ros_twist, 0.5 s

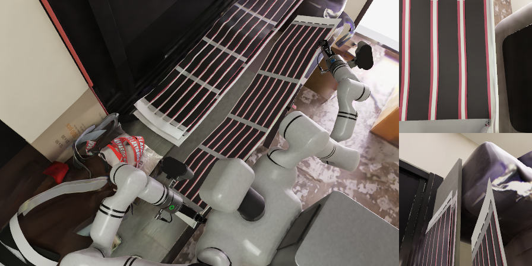R 105 -744 334, 56 -73 -38, -57 -1 -82, 10. L 99 65 292, -53 -19 -83, -85 6 53, 9. Camera 11 203 1242, 25 -35 -90, -81 -58 0

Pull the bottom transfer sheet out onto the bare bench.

right_twist: {linear: {x: -0.005, y: 0.064, z: -0.124}, angular: {x: -0.01, y: -0.20, z: 0.01}}
right_gripper: {position: 0.000}
left_twist: {linear: {x: 0.002, y: 0.066, z: -0.101}, angular: {x: -0.02, y: -0.08, z: 0.00}}
left_gripper: {position: 0.000}
